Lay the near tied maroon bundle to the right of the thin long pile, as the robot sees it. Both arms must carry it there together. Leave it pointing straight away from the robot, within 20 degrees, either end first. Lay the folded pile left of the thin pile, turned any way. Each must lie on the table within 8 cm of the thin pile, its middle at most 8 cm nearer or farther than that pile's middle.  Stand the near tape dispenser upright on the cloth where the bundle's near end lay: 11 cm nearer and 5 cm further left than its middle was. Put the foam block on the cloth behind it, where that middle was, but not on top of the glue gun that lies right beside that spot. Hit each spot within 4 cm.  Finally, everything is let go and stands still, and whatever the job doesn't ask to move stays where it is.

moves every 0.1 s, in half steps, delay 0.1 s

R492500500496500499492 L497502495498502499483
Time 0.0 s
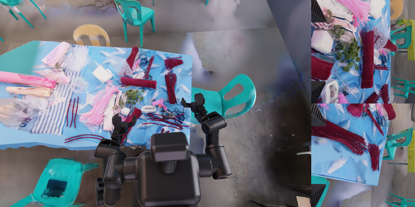C567 R563776380481558579597501522108e590769262 L448776344504557582600502493108e436764215

R486502498494502500492 L496502493496502499483
R465498501489502501493 L490504483495504497485
R453502498482502499500e501488575 L487502478495506495492e469482486
R441498503475502500500e506478603 L478510467489506495500e457474483
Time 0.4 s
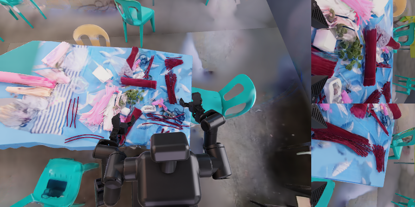C567 R558777379482563575598502521100e587769267 L448777342509559581599499490091e435763214

R438504500467506500500e493470614 L466516462485508496500
R448502501473504499500e499474589 L473508478492504500500
R436502498469504500500e494468594 L475508477492504498500
R426506497463504499500e564436604 L480510466487508493500e456464478
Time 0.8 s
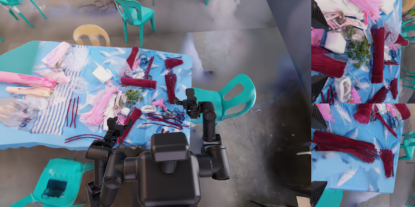C567 R549778378485574566598505517100e589765282 L444779336515564575599495485090e428759212

R438506498472502497500e580436583 L476510473490504497500e454462480
R455512497475502491500 L468512473490504499500
R437510494472502497500 L477514463487508495500
R455504499481500495500e530422574 L476510473491506496500e464460480
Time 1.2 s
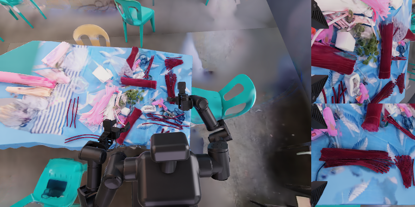C567 R536779377485586548599510512100e599753298 L441781330522569569597489480090e421753208

R457504497485502496500 L478510472491506496500e460452479
R441506489481506501500 L477514463487508495500
R445504488485504502500e484458543 L479512470488506497500
R448502484489506503500e484472531 L480510472490506497500
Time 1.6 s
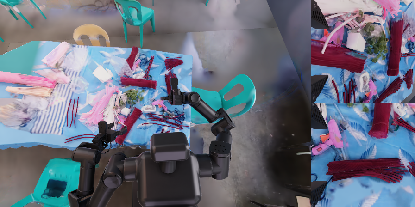C567 R525780375487592536599511508100e600742310 L438783323529573563596483476090e414745205

R442506477488510507500 L481510468489508495500e469452486
R439506472487506509500 L477512471489506495500e469452486
R441508466491508510500e481500508 L479512470489506495500
R441506464495512513500e487502503 L481510468489506495500
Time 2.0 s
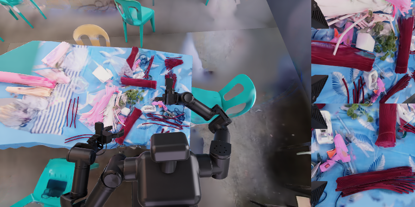C567 R514781371483594529598517500100e595740314 L435784318535575556593478472090e409738203

R436506459495510513500 L479510470489506495500
R436508459495510513500 L479510470489508495500
R436512454494512515500 L479512470489508495500
R437512450494512515500e483512495 L479512470489506495500
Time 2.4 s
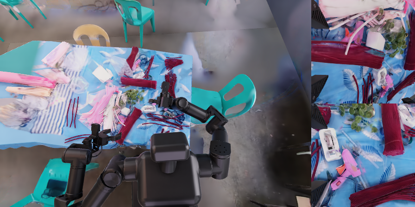C567 R502782364477593528596527490100e591742314 L431786311541578547590471469090e406732201

R459508467496506509500e500490508 L486508482494504498500
R462504471498504508500 L486506482494504498500
R452504469499510512500 L486506474491506496500
R434510452496512515500 L479510470489508495500
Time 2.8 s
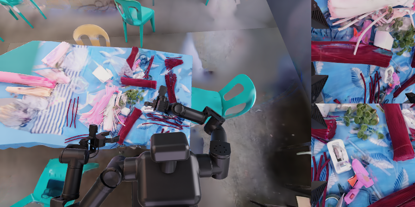C567 R493783358471592528592534482100e588743313 L429788306545579541588467467090e404728201

R458510464496506509500e487500503 L486508482492504498500
R460508465496506509500e489492510 L488508484494502498500
R452504469497510512500 L491508481493506496500
R436506454496510515500 L487512478493506496500
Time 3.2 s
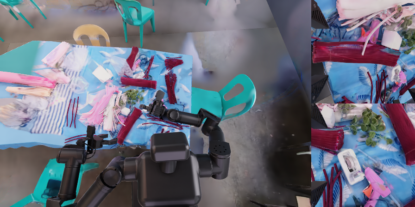C567 R483784351466590528587542474100e584746312 L426789302549580535586462466090e402724201

R459508467496506509500 L491508487
R459512467496506509500e479500503 L494510490496502499500
R449514466497510512500e471502501 L499512489494504498500
R445516459497508510500 L499512489494504498500
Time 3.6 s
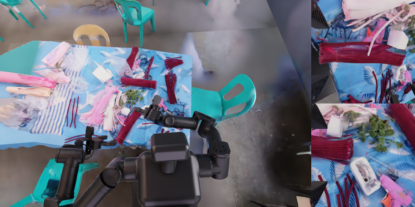C567 R473786345460587529581548467100e578749310 L425791299551580531584460465090e401721202

R451520466496506509500 L502512494
R460526473496506509500 L502514499
R467524477497506505500e478502496 L504514499498502499500
R476518479497504503500e483492508 L502508501
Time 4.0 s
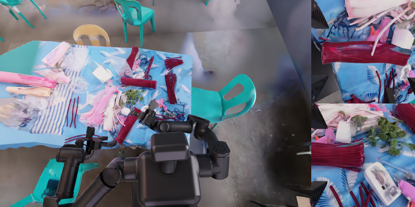C567 R464790339456585529575553461100e571751308 L426793298553580529583458464090e400721202

R482514491 L503506503
R487516495 L503506505
R487516493499500502500 L503506505
R489514493 L501504504
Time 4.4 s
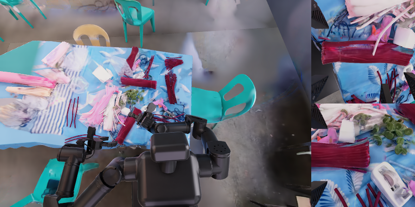C567 R460792338455584530574554460100e569751308 L426795298553580528583458464090e399721203

R491514494e494492509 L501504502
R491514494e495488513 L501504504
R494512498 L501504504
R496510499 L501504504
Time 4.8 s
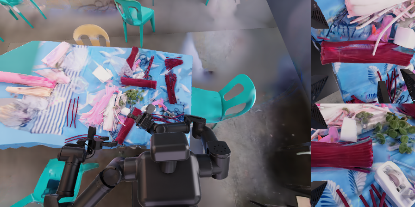C567 R459795337454584529574554460100e568750309 L427796299553580528583458464090e399722204

R498506499
R497502497
R499502498
hold
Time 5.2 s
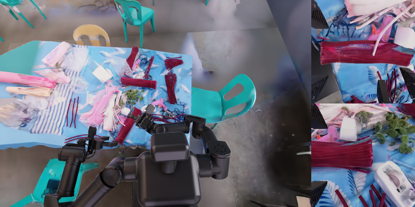C567 R458796337454584530574554460100e567750309 L427796299553580528583458464090e399722204

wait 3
R496508501 L505506503
R493514504 L509514504
R485528509498502499500 L518524509
R482536512 L524530512
R488528507 L520522509
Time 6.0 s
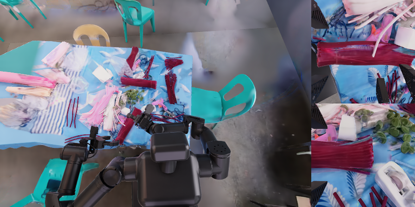C567 R456800338454584530573554459100e566750308 L429800301552581528584459464090e399723205

R490522506 L516518508
R488520505 L514518508
R492520506 L515516506
R493516504 L513514505
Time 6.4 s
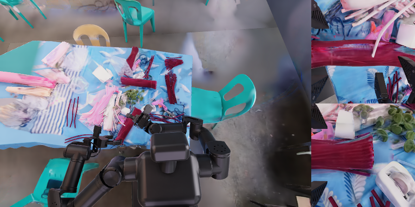C567 R454804340454584529573554459100e564751307 L432804302552580528583458464090e398726208

R493514502 L511512505
R496508501 L508506502
R496508501 L508506502
R493510502 L509510504
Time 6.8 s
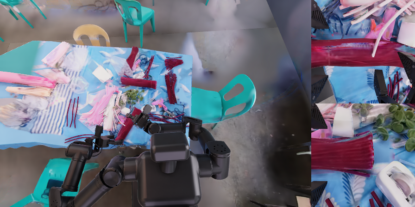C567 R453807341455584529573554459100e562751307 L433806303552580528583458464090e398727209

R493512502e496494507 L509510504
R498508501499500502460e498492508 L506504502501500498460
R499500504502500501460 L504500501501498498460
R501498504500500500460 L502500499499500498460
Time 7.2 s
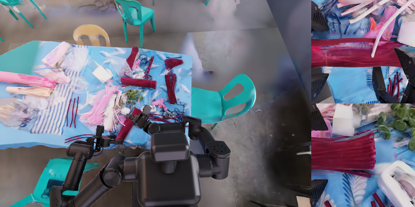C567 R452809341454584529573554459086e562751307 L435807304553580529583458464076e398728210

R499498502500500500460 L501502498498500499460
R502502501500502500460 L501502498500500500460
R502502501501502498460 L501500498500500500460
R502502499499500498460 L501500498500500500460
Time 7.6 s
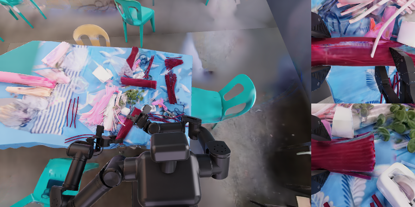C567 R451808341454583530573555459059e562750308 L435807304553580528583458464057e398728210

R502502501498500499460
hold
hold
hold
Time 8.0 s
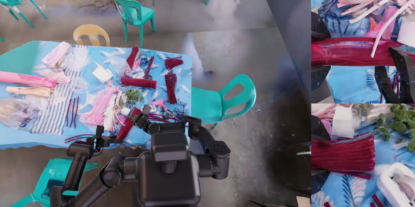C567 R451808341454584529573555459059e562750308 L435807304553580529583458464057e398728209

hold
R505500497500498500490 L507498496500496500490
R505498495500494500490 L514494493500492500490
R510490492500486500490 L530490487500484500490
R515484491500480500490 L542484482501480498490
R517468492499478502490 L548468484502478499490
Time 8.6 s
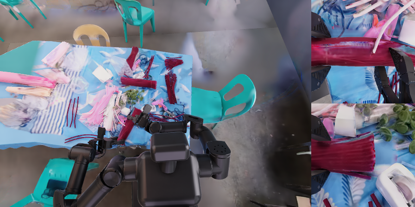C567 R453808340452584526576554464059e565749309 L439806302550580532586457471057e403731204

R516454496499478502490 L549456488502478501490
R514436502501482502490 L540440496502484501490
R513422507503488503490 L532428502504490501490
R524426521503492503490 L536432520504494501490e497512512
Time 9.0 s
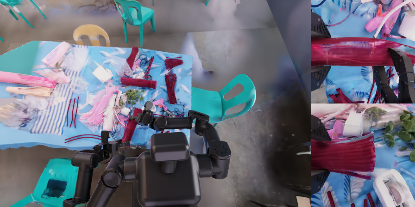C567 R457800337449585517580553474059e573745314 L448798298546580538589457484057e414736197

R536436530504496501490 L544442530504496501490e466496526
R545458541 L552464538
R550478544506498502490 L557484544
R548486539 L554492539501500498490
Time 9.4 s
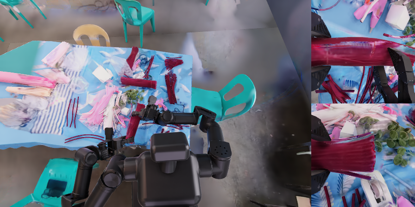C567 R465790343449584517581554477058e581741317 L458788304544580541590458486057e410737202

R548490539 L556494539
R550492544504500501490 L559496542501498498490
R554492545506502500490e544496491 L563498545
R554492545e542496488 L563498545
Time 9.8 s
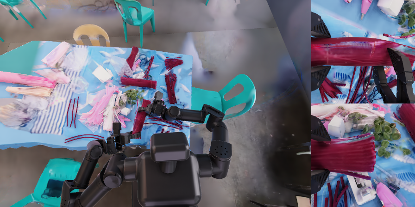C567 R476790351449584519581554478058e590738317 L469788312543580541590458487057e402739214

R552494545504500501490 L561500545
R552494545 L561500543502500501490
R552492545506500502490 L563498543
R554492545 L563496545501500498490
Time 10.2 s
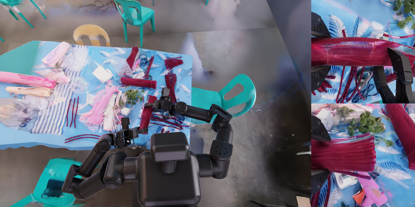C567 R488790360450584521582554479058e599736315 L481788320543580542590458488057e399745229

R552492545504500501490 L563496545
R554492547506500500490 L562496547501498498490
R554492547506500500490e528492489 L564496548
R552492547e526494488 L563496545
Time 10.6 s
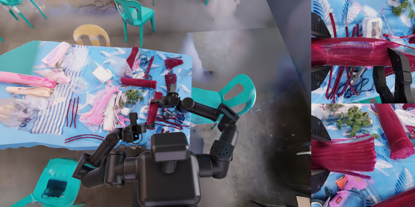C567 R500790369450584523582554480058e607732314 L493788329542580542590458489057e406755244

R552494547504502501490 L560496547
R554494545 L562496547502498499490
R552492545506502502490 L563496545
R552492547506500502490 L563496545
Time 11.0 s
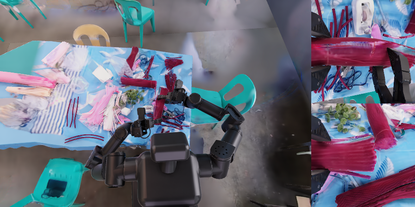C567 R512791378451584525582554480057e612730312 L505788338542580543590458490057e417763256

R552492547506500502490 L563498545
R552492545 L563496545500500500490
R550492544504500499490 L563496545e548504560
R550492546 L563496545500498500490e544498559
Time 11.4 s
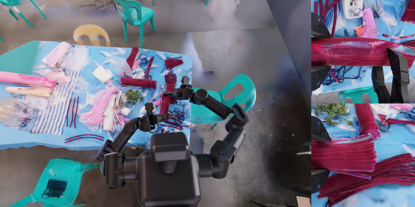C567 R524791386451583528582554481057e616726311 L517789346542580543590458491057e429767266

R550492544506500500490 L561496545
R550492544506500500490e504496499 L561498545
R550494544e499496502 L561498545
R550496544504500501490 L561498545
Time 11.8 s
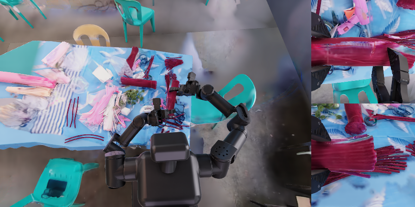C567 R535790395452583530582554482057e617724311 L529789355541580543590458492057e439767277

R552496545 L561496545501498498490e533480554
R552494545506500500490 L563494545e530474558
R550494544 L561496545
R551500542 L561500545
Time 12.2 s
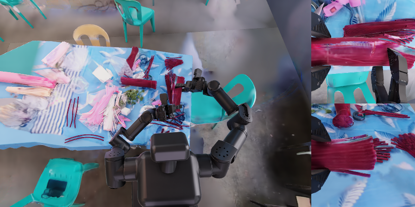C567 R547790404452582533582555483056e616722313 L541789364541580544590457493057e447763286

R550504544504498499490 L561504545502498501490
R544504538 L553504541e529464549
R541520533 L551518536e520462549
R538530535 L546530537
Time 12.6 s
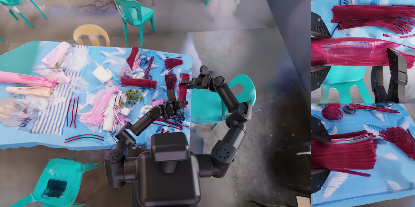C567 R558792412453581534582555485056e613719316 L553791372541580544590457494057e456759294

R525526521 L533524523
R513528514 L521526516
R505534512 L515532514e501482519
R505536505 L514534508e499482520
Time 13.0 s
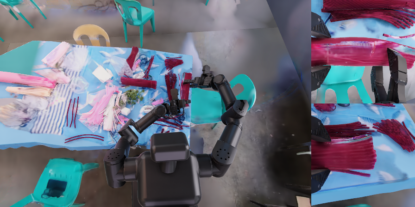C567 R564799417453581534582555484056e607718321 L559797376541580545590457494057e460755298

R501524504 L508522508
R497520503 L505518505
R496518501 L505516505
R496516501 L505514503e496488514
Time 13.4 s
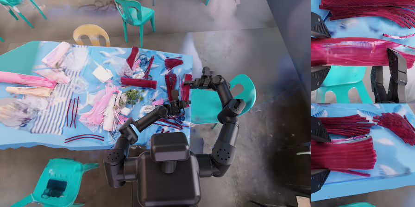C567 R565804418453581535582555484056e602718323 L560803377540580545590458494057e460754300

R494514500 L503512503e494486515
R491512502 L501510504
R494508500 L501506502
R492510498 L502506501
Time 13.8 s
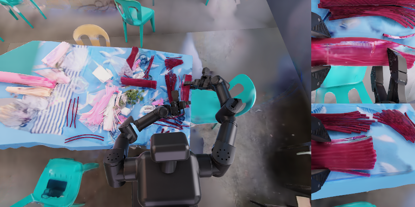C567 R566807418452581535582555484056e599719324 L560805378540580545590458494057e459752301

R492514498 L504508501
R495512497 L504506501e497488512
R495510495 L504504499e497488512
R494510492 L502502499
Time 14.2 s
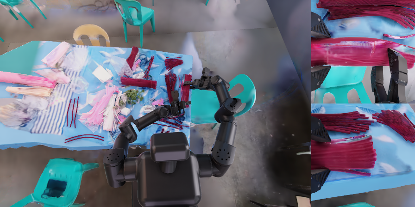C567 R566807419452580535582556484055e598719324 L561806378540580545590458494057e459751302

R494510492 L503502497
R494510492 L501504496
R494510492 L501504496
R494510492 L503502497
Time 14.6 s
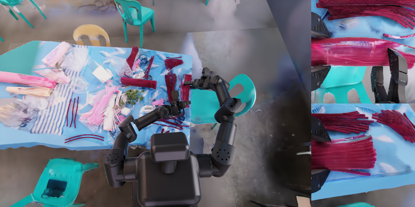C567 R566807419452580535582555485055e598719324 L561806379540580545590458494057e459751303

R494510492 L503502497
R494510492 L501504496
R494510492 L501504496
R494510492 L501502496
